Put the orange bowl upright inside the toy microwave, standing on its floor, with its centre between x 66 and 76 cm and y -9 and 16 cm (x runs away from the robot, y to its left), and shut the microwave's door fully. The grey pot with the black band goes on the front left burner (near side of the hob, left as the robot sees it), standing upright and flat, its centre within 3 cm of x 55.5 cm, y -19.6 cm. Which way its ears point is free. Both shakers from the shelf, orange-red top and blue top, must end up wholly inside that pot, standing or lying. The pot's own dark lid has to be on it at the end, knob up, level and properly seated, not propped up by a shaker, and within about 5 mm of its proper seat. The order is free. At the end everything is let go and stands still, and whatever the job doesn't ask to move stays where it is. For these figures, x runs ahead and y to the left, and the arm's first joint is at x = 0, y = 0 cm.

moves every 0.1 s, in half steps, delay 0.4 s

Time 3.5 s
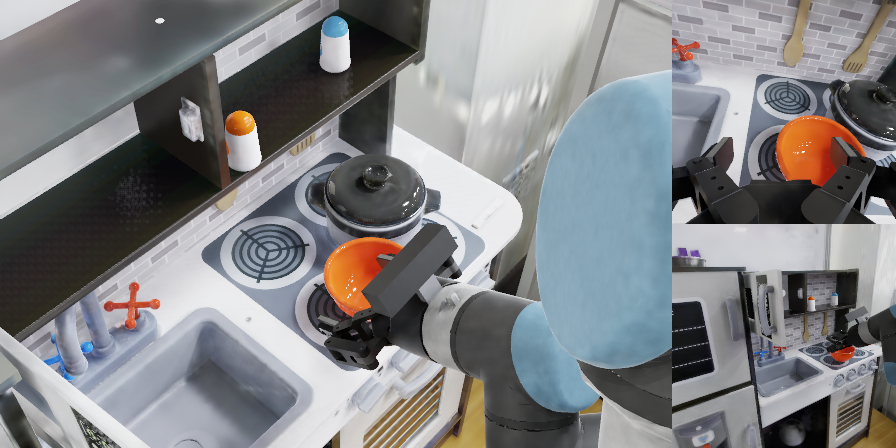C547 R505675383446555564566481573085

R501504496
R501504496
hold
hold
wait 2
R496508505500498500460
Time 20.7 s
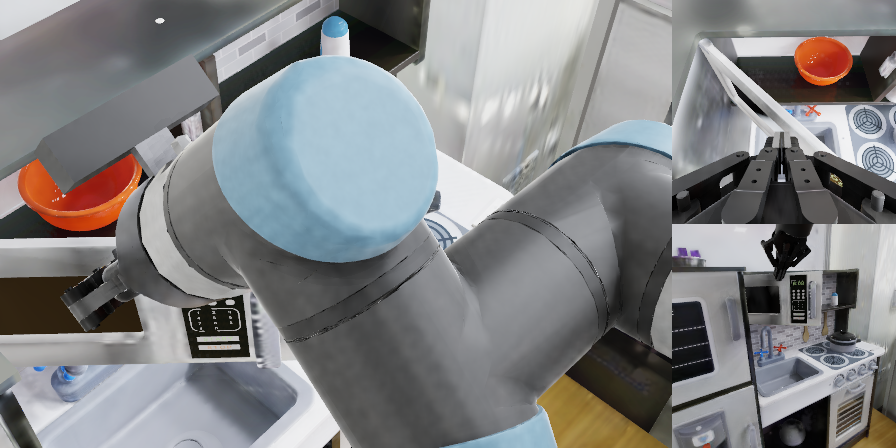C547 R467610337452577543567501574001

R496500532
R498500533
R495502534
R493500534
R491502533
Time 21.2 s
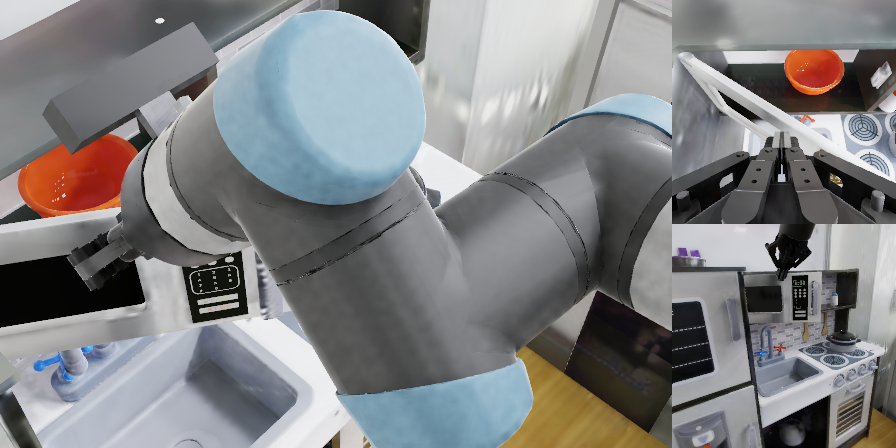C547 R466610344452577543567501574001

R493500534
R491502533
R490500532
R488502532
R488500532
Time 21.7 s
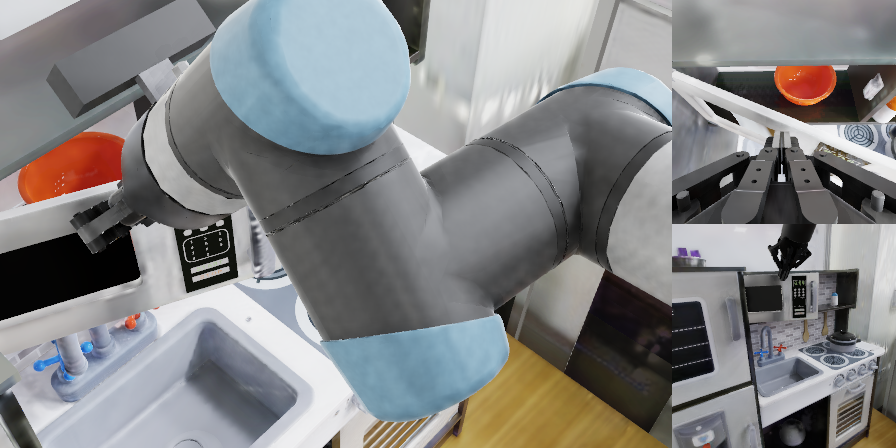C547 R464610351452577543567501574001

R488502532
R486502531
R486502531
R486500529
R491500520
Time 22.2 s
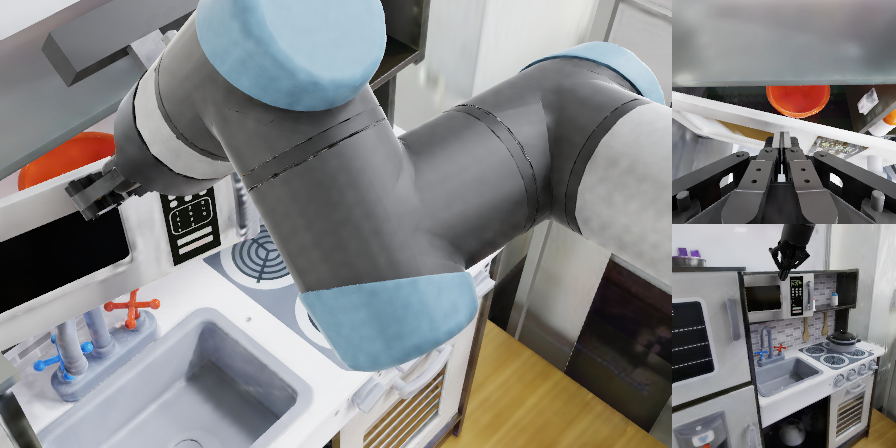C547 R462610358452577543567501574001

R493502517
R493502517
R493502517
R493502515
R496502511
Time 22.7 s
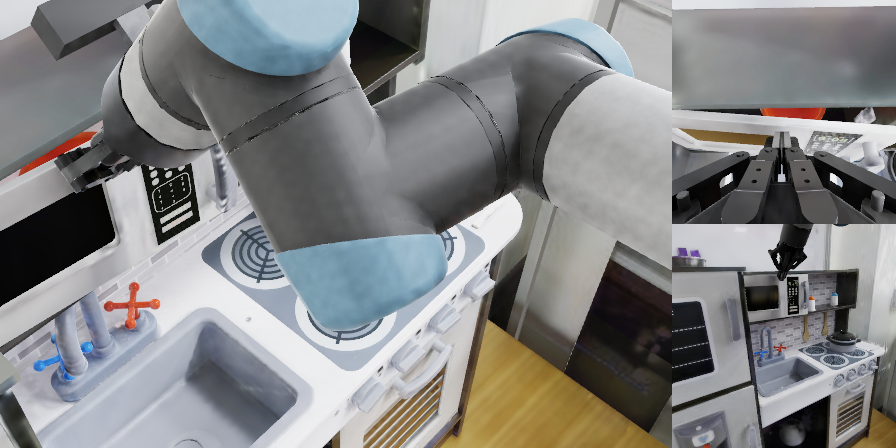C547 R459610363452577543567501574001

R497502510
R498502508
R498502506
R499502504
hold
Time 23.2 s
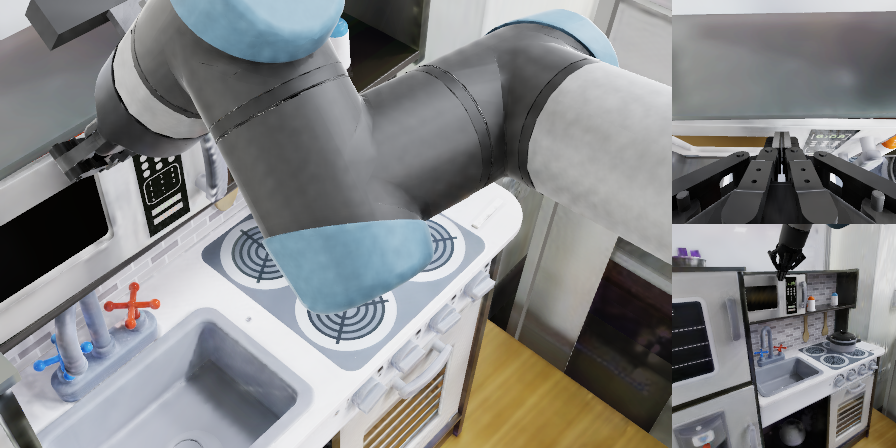C547 R458610365452577543567501574001

R507496498501498498540
R513490492501498498540
R517484487500498500540
R518484485502500501539
R519484485500500500527
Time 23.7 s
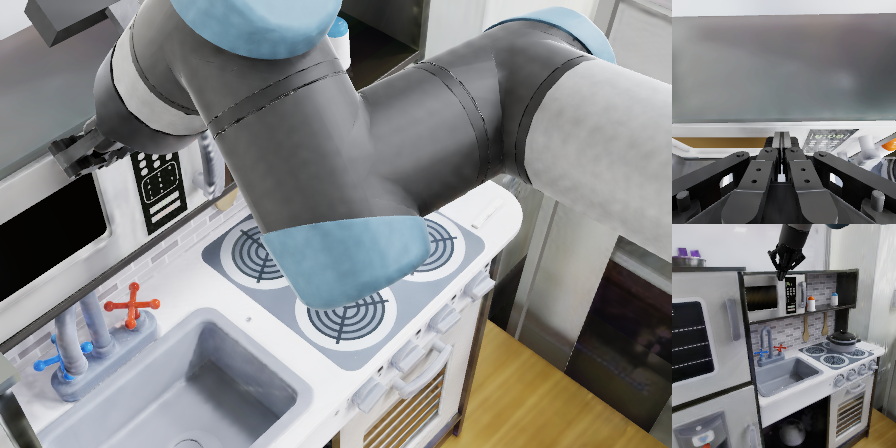C547 R458610366452577543567501574002

R520484483500500500513
R512490489
R506496494
hold
hold
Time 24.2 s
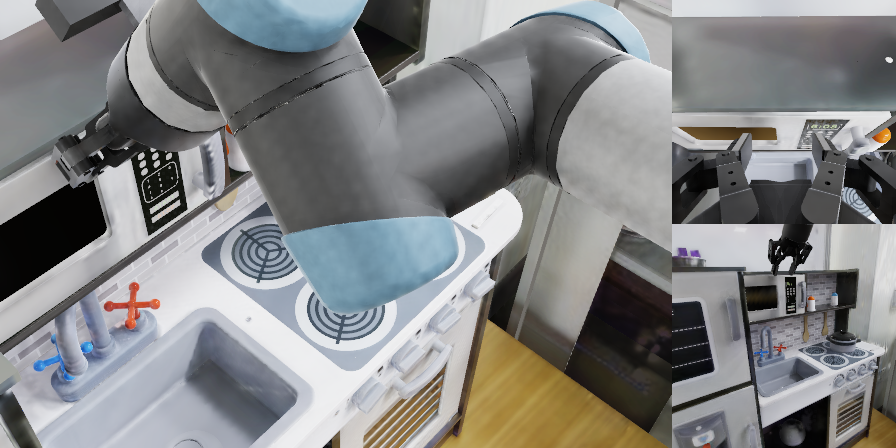C547 R462606363452577542567500574055

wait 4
R519510512500502500500
R566534542500506500500
R627562575502512501500
R673584588503516503500
R685588577505518504500
R665578555503516503500
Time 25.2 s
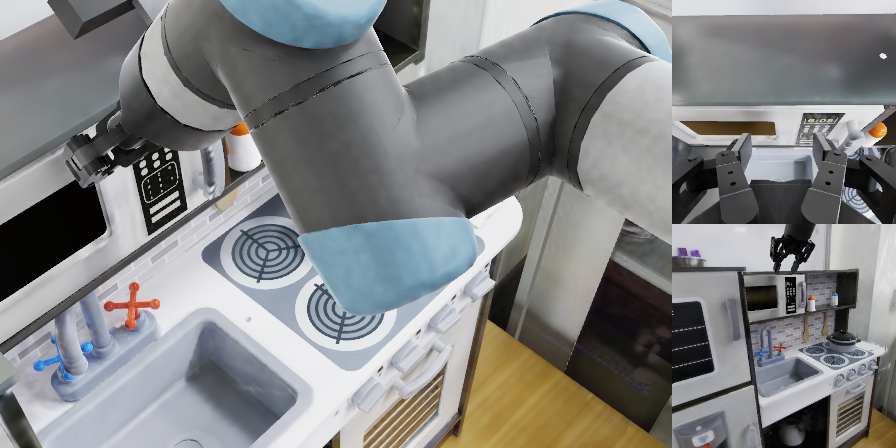C547 R466607364452577543568501574055

R612550530504512501500
R553522513
R512504502
hold
hold
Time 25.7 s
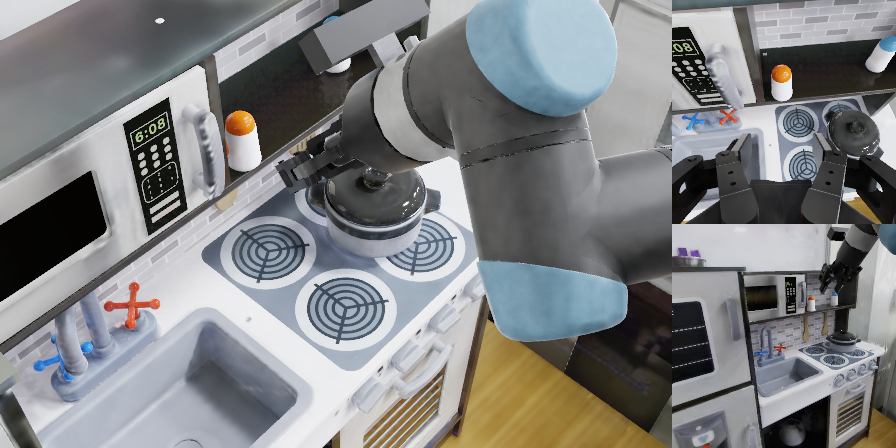C547 R503625380457575550576500565055

hold
R501508515
R505528550
R513558597
R523588636500502500500
R534614654500504500500
R541632654
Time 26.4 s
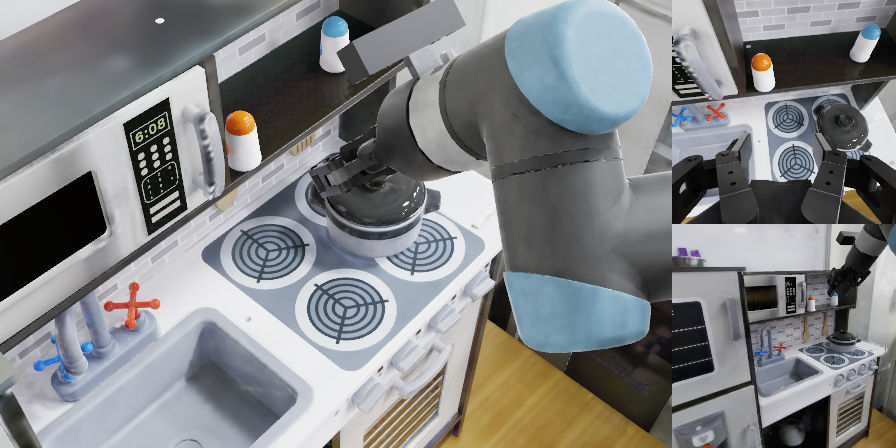C547 R504627383457574551577500564055

R544634636500504500500
R541618606
R529580566
R514538530
R503510509
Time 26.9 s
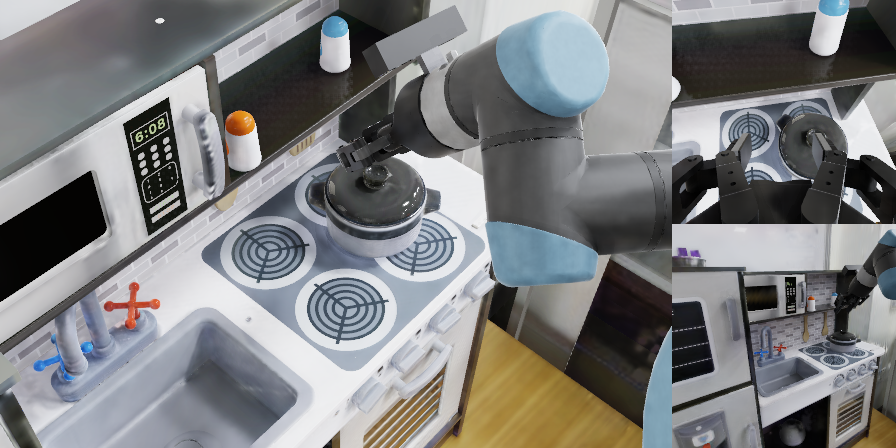C547 R512652414458574552578500563055

hold
hold
hold
R499508504
R498516508
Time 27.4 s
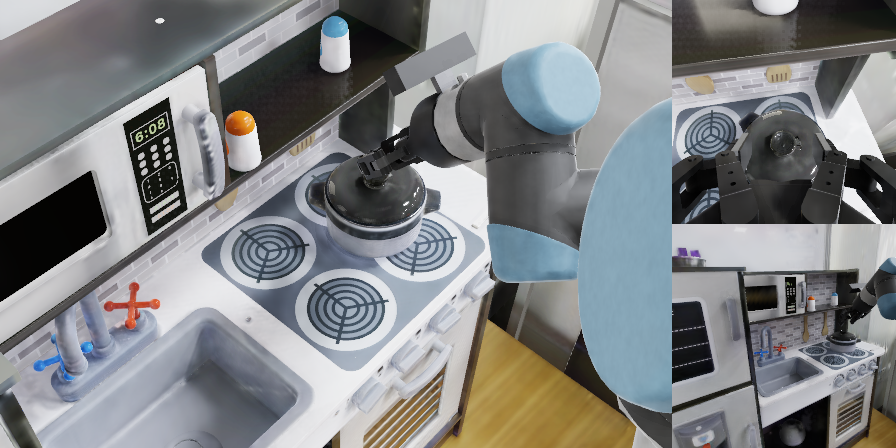C547 R515662422459574552578500562055

R495522509
R493522508
R494522506
R493522508
R493522508
R491522508
R494520506
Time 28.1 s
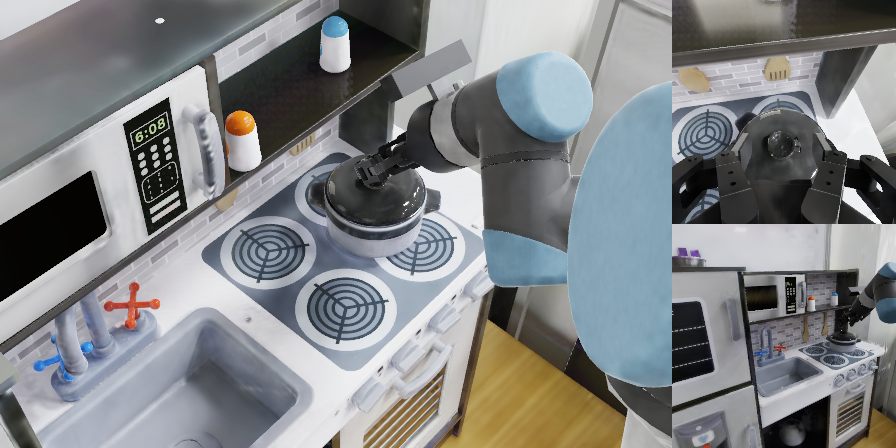C547 R514666424459574552578500562055

R494518506
R494514504
R495512503
R497506501
R497504501
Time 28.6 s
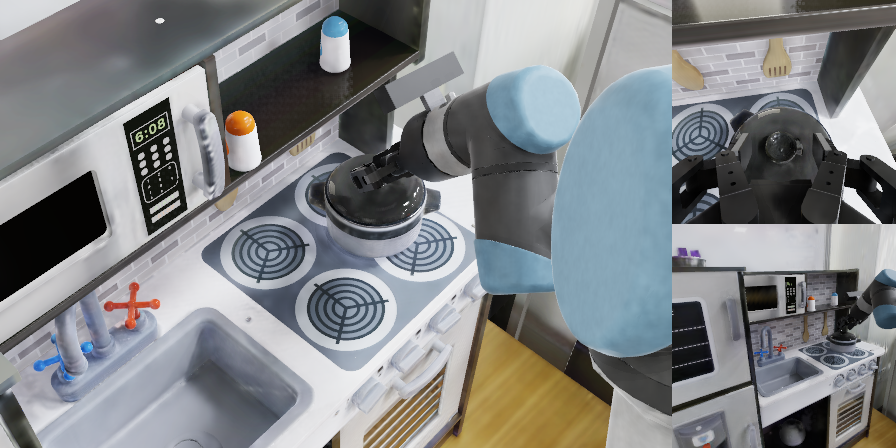C547 R513671426459574552578500562055

hold
hold
R497502501499502502460
R497502501499502502460
R498502499500502500460
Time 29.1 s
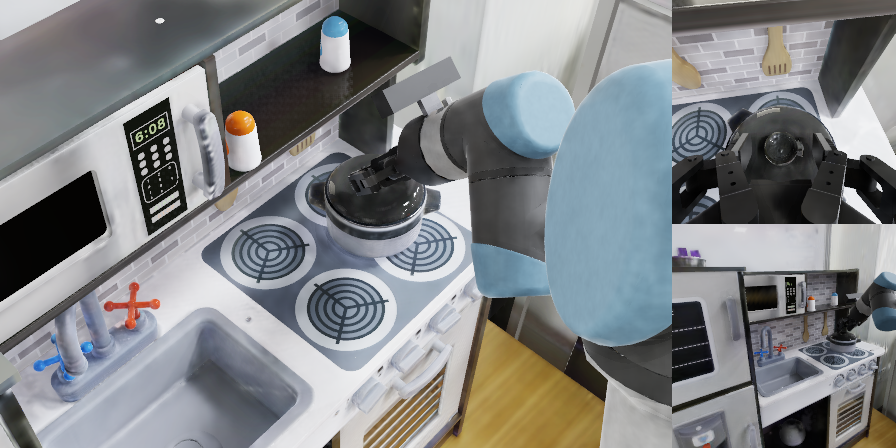C547 R513672426459574552578500562055

R500500500500500500463
R500500500500500500471
R500500500498500499471
R501502498498500499471
hold
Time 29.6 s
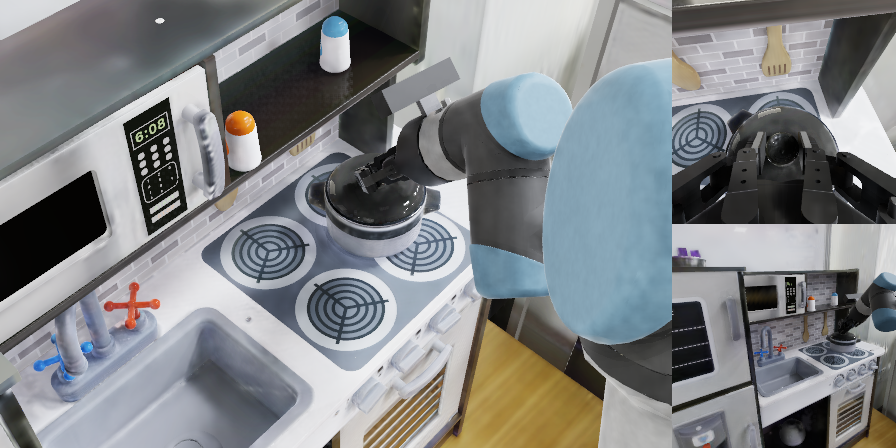C547 R513673426459574553579500562029

R501490498
R500480500
R500472500
R499470502
R500468500
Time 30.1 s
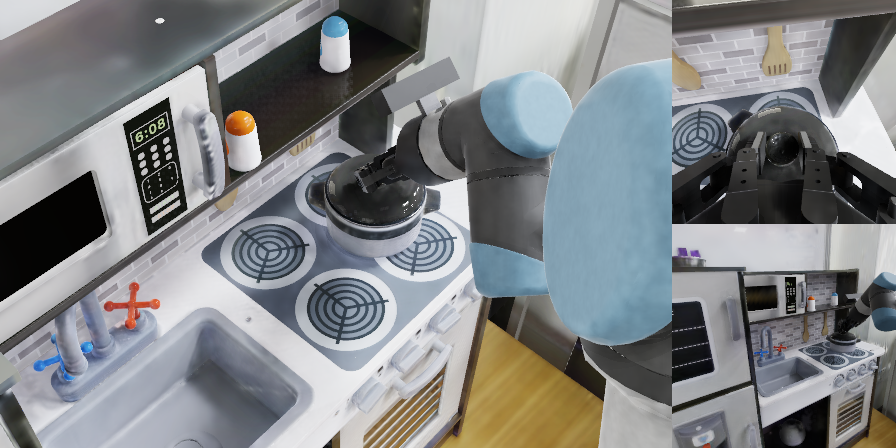C547 R513672426459575552579501562029

R499468502
R500478500
R499486502
R500494500
R499494502
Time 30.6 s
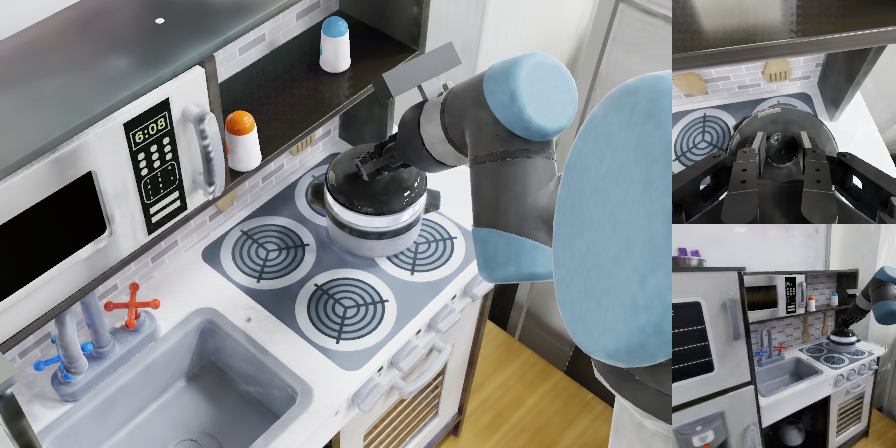C547 R513667426459575552579501562029

R500494500
R500494500
hold
hold
hold
R550508546
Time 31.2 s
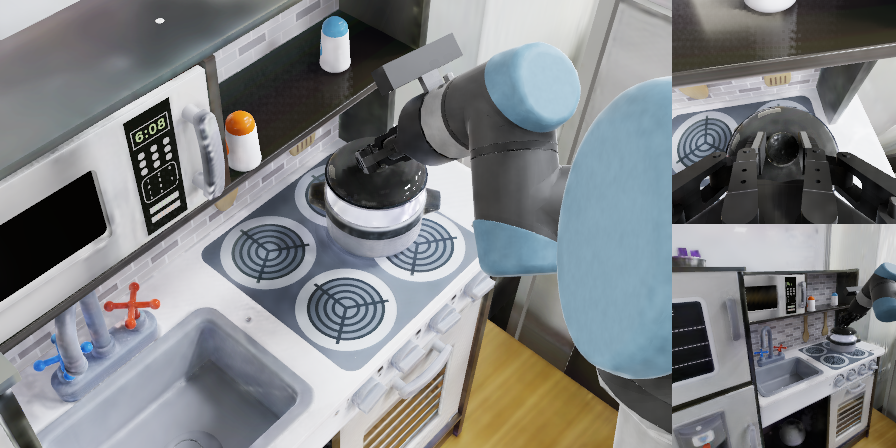C547 R513665426459575552579501562029

R655522624
R704530650
R639520596
R544510527
R500504500
hold
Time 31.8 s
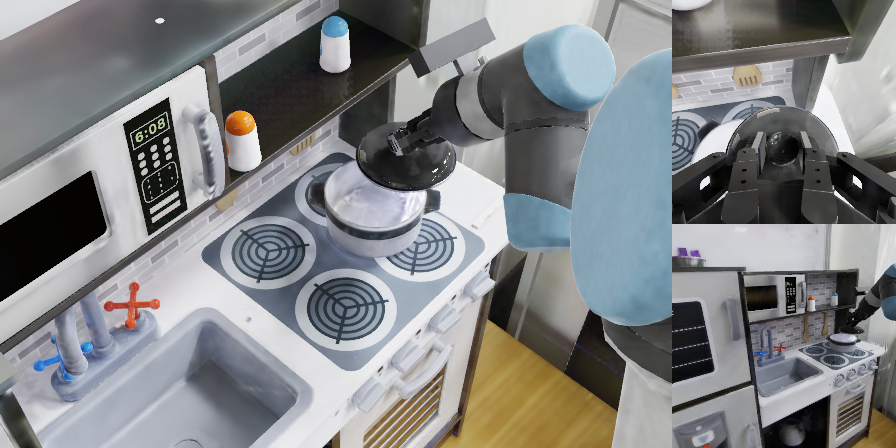C547 R534668443459575552579501562029

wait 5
R500512500
R500522500
R500530500
R500530500
R500532500
R501532498
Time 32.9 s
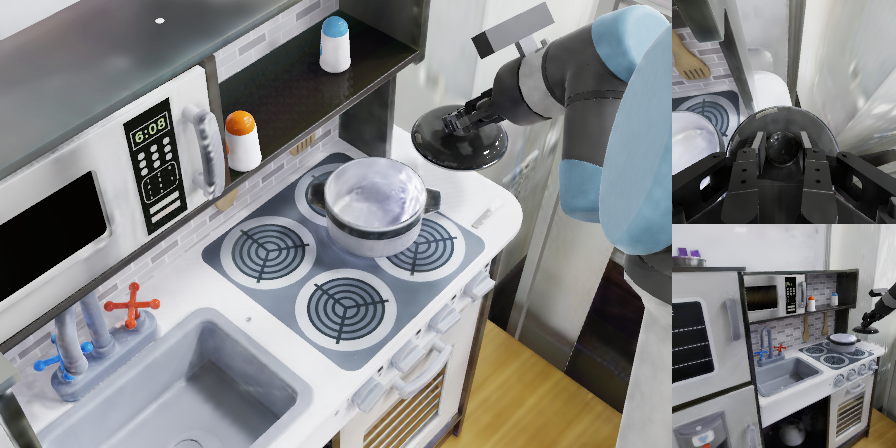C547 R539671446459575552579500562029

R501532498
R501532498
R500532500
R498530499
R498520499
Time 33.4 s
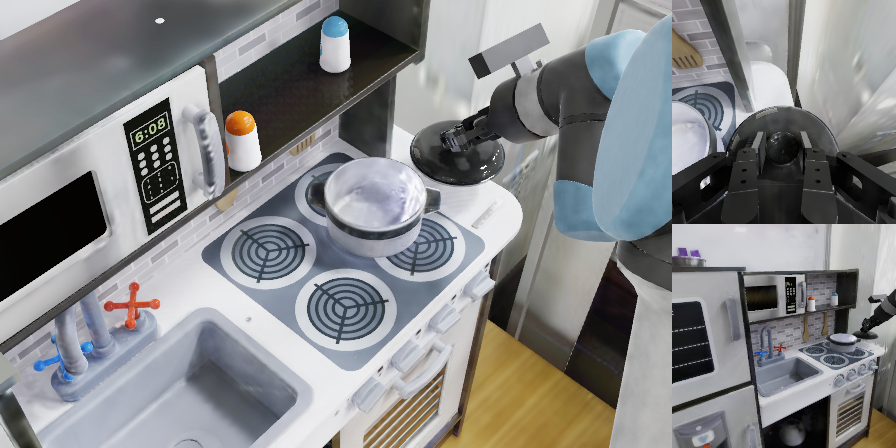C547 R539677446459575552579500562029

R499518497
R501518498
R499520497
R500518500
R499514497
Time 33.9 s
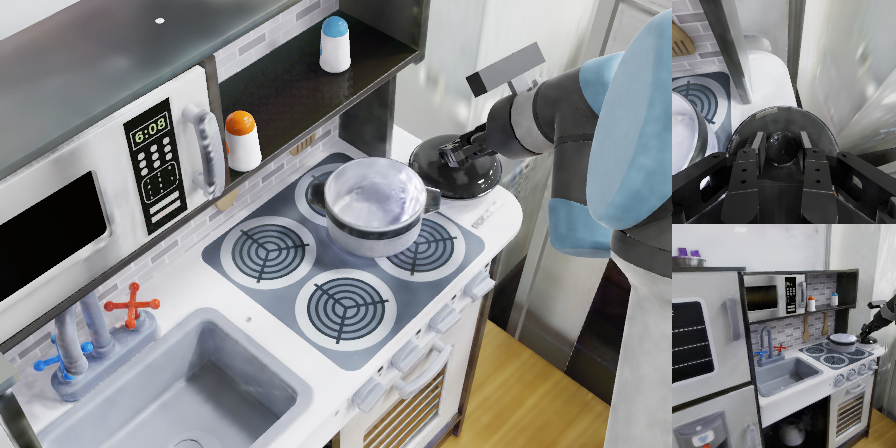C547 R539683446459575552579500562029

R499512497
R499506497500500500516
R500506500500500500516
R500504500500500500516
R498502499500500500510
